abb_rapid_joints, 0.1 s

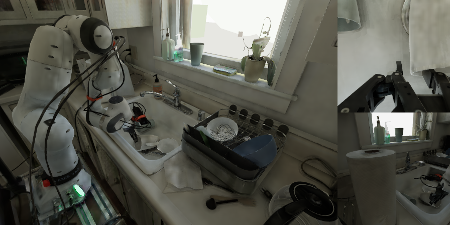R joints 11 27 5 -161 -2 204 -147, 388 127 -120, 26 13 -96, -23 -95 -19, 31. Camera 4 -594 577, 58 61 -54, 73 -69 -1
MoveAbsJ [10.6,26.9,5.0,-160.8,-2.1,204.3,-147.3], vmax, fine, tool0;
g_MoveTo 31.3;

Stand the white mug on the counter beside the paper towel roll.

MoveAbsJ [13.0,26.8,3.3,-160.8,-1.4,204.4,-147.1], vmax, fine, tool0;
g_MoveTo 31.4;
